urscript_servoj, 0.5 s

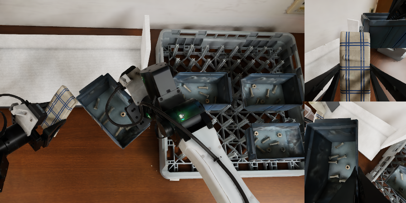R joints 26 102 95 -52 -11 -11, 392 -22 237, 38 41 -83, 65 -75 -7, 3. L joints 12 85 44 2 53 32, 376 185 190, 61 -70 -36, -75 -66 1, 62. Camera 150 9 953, 32 -11 -94, -4 -99 10
servoj([0.4465, 1.7721, 1.6622, -0.9094, -0.2000, -0.1891]) # right
rq_move(248) # right
servoj([0.2070, 1.4782, 0.7669, 0.0427, 0.9267, 0.5632]) # left
rq_move(84) # left

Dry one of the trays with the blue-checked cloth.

servoj([0.4440, 1.7690, 1.6642, -0.9029, -0.1985, -0.1806]) # right
rq_move(255) # right
servoj([0.2057, 1.4822, 0.7783, 0.0238, 0.9487, 0.5754]) # left
rq_move(128) # left
